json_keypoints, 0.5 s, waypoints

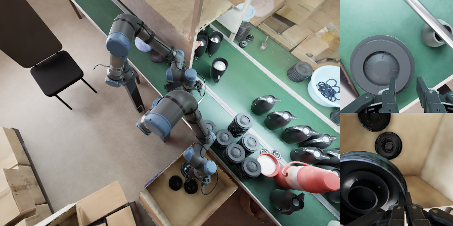R -149 -691 69, -37 13 -92, -91 -25 33, 3. L 249 -244 137, 2 1 -100, -62 -78 -2, 30. Camera -242 -622 1361, 23 27 -94, 76 -65 0
{"right": {"points": [-105.0, -706.2, 179.7, -138.5, -688.2, 65.3, -159.8, -694.0, 73.0]}, "left": {"points": [247.1, -245.9, 256.7, 233.4, -263.9, 136.2, 264.6, -224.7, 137.2]}}

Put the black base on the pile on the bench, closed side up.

{"right": {"points": [-81.3, -696.1, 218.2, -116.2, -678.3, 104.4, -134.4, -683.6, 110.9]}, "left": {"points": [247.1, -246.3, 256.6, 233.2, -264.2, 136.1, 264.7, -224.6, 137.2]}}
